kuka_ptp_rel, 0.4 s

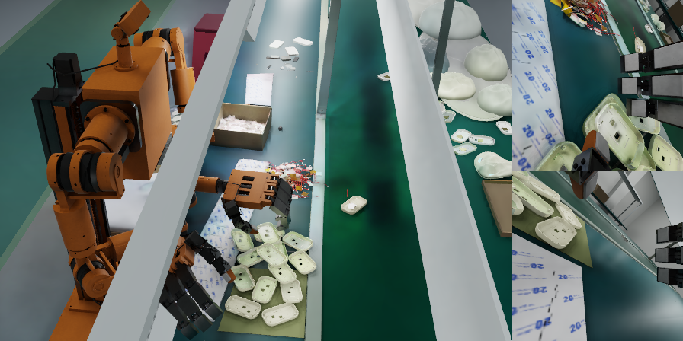R joints 94 -89 -130 -84 -110 117 122, 330 -432 100, 79 -1 -61, 29 89 35, 114, tips -129 -30 147, -227 -162 111, -204 -195 108, -177 -221 95. L joints -100 -111 -18 60 -84 62 -81, 410 -73 37, 3 20 -98, 81 57 14, 50, tips -130 58 131, -153 123 124, -118 141 128, -94 166 117. Camera 548 -1558 1271, -9 82 -56, 99 11 0

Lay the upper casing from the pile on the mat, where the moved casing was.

L: PTP_REL {A1 1.44, A2 2.66, A3 0.47, A4 6.78, A5 -1.57, A6 -0.15, A7 4.35}
L: GRIP(48.8)
